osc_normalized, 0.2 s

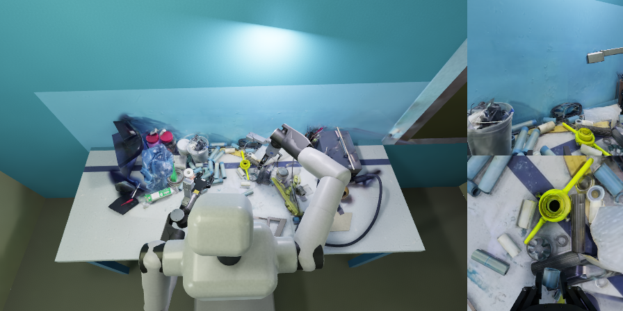R 507 -160 98, -3 24 -97, 72 -67 -18, 23. L 447 114 141, 90 -43 -12, -43 -90 3, 43. Camera -146 -17 1268, 53 0 -85, -2 -100 -1

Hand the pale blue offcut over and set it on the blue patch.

[-0.034, 0.114, 0.059, 0.137, 0.020, -0.036, 1.00, -0.021, -0.159, -0.017, -0.030, -0.063, -0.106, -0.18]
